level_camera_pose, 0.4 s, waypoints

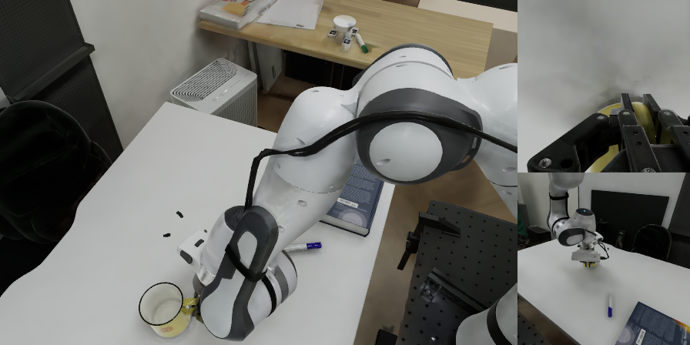R -137 921 388, -33 94 -6, 17 0 -99, 17. Camera 962, 0 76 65, 100 0 0
R466730347467594494517500401017

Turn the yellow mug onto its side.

R467720354498600500476500403000
